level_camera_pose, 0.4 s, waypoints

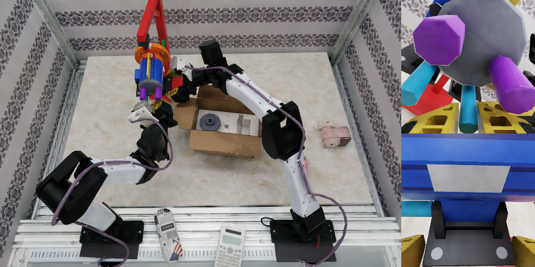R -119 747 610, -94 35 1, -2 -9 100, 72. L -145 739 533, -3 -5 100, 81 -58 0, 13. Camera 956, -2 87 49, 100 2 0
R470687402406535501498491600072 L464685383497495600581442500013

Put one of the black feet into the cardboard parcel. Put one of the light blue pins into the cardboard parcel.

R470687403407536501498492600068 L463685380496495600576435499010
